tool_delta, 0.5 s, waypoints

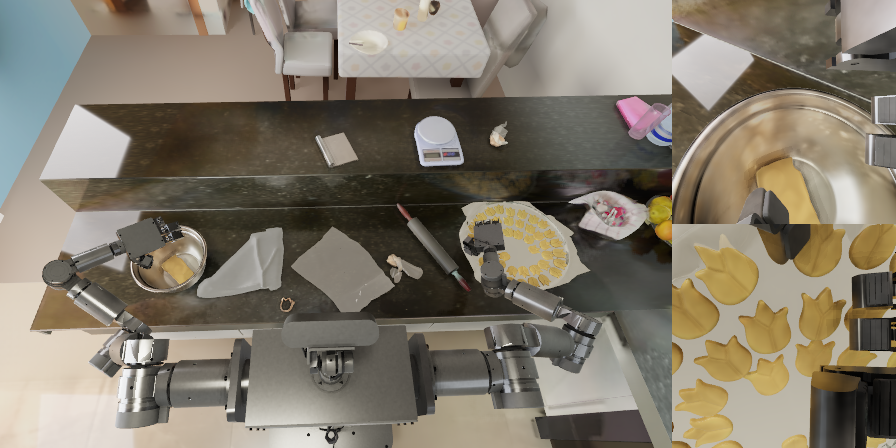R 587 1226 629, 23 97 -4, -61 11 -79, 43, tips -61 -66 137, -70 -116 137, -45 -133 134, -6 -90 63. L -573 1063 535, -35 93 12, 45 6 89, 74, tips -58 71 137, -72 152 129, -52 181 130, -11 105 32. Camera 1257, 1 86 51, 100 -2 0

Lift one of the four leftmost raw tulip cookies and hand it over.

R494502505495501511501t499499500i500500500r500500501 L499500503500500500502t500500500i500499500m501499500r500500500
